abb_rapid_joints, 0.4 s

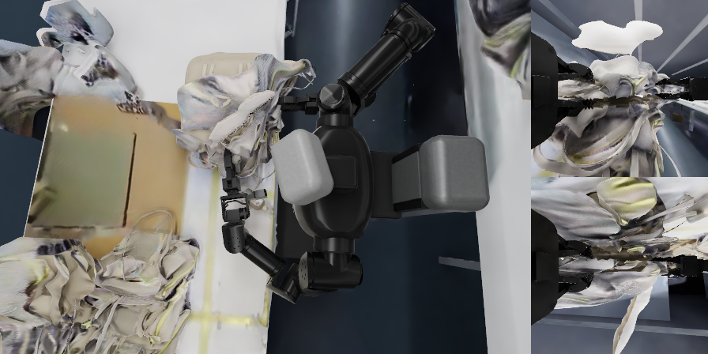R joints 107 -43 -16 -142 51 24 -56, 164 -360 237, 99 0 -10, 10 0 99, 28. L joints -10 18 -32 -98 -61 -46 -12, 341 -163 219, 17 -99 -3, -10 2 -100, 28. Camera 180 138 1278, 1 -19 -98, -100 -6 0
T_ROB_R: MoveAbsJ [106.9,-43.1,-16.2,-142.0,50.5,23.9,-56.0], vmax, fine, tool0;
T_ROB_R: g_MoveTo 28.0;
T_ROB_L: MoveAbsJ [-9.9,18.2,-31.7,-97.6,-60.7,-45.6,-12.0], vmax, fine, tool0;
T_ROB_L: g_MoveTo 28.0;

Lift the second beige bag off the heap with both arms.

T_ROB_R: MoveAbsJ [107.5,-43.0,-16.5,-142.3,50.5,23.8,-56.2], vmax, fine, tool0;
T_ROB_R: g_MoveTo 0.0;
T_ROB_L: MoveAbsJ [-9.5,18.3,-31.5,-98.8,-60.4,-45.3,-12.2], vmax, fine, tool0;
T_ROB_L: g_MoveTo 0.0;
